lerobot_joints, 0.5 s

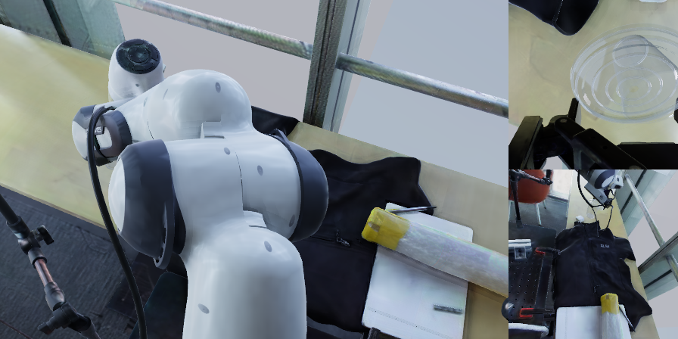R joints 18 47 26 -97 -17 161 -2, 549 525 144, 13 38 -92, -77 63 15, 88. Camera 54 -2 1036, 48 21 -85, 40 -92 0
{"j1.pos": 18.2, "j2.pos": 47.2, "j3.pos": 25.8, "j4.pos": -96.7, "j5.pos": -16.7, "j6.pos": 160.8, "j7.pos": -1.6, "grip.pos": 97}

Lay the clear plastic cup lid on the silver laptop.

{"j1.pos": 19.6, "j2.pos": 22.6, "j3.pos": 8.0, "j4.pos": -134.3, "j5.pos": -20.5, "j6.pos": 178.7, "j7.pos": 13.0, "grip.pos": 83}
